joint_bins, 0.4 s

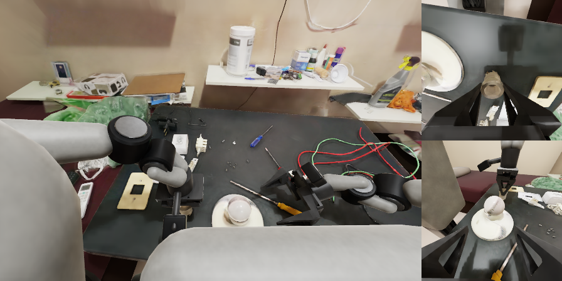R joints -46 84 -89 -114 32 -42 -49, 247 -98 78, -19 94 -28, 98 20 1, 88. L joints -69 76 -89 -140 -44 -28 -64, 259 124 55, -2 0 -100, 1 100 0, 40. Torso joints 480. Base. Camera 66 60 487, 70 -1 -71, -1 -100 0

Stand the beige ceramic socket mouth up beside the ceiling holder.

128 128 128 128 128 128 128 254 128 126 128 129 125 130 130 0 128 128 128 128
